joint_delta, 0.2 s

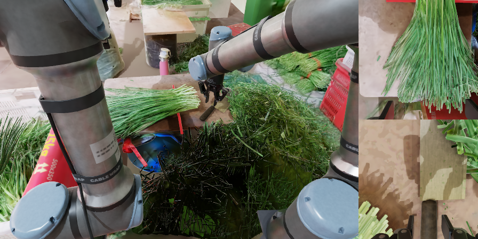R joints -60 -111 -107 -51 90 66, 552 -135 54, 0 0 -100, -59 -81 0, 38. L joints -77 -101 -81 -88 86 94, 590 279 308, 1 -8 -100, -99 -15 0, 88. Camera -188 23 658, 72 -1 -69, -1 -100 0

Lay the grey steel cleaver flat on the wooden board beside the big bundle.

R498489487525500508501 L500500500500500500499
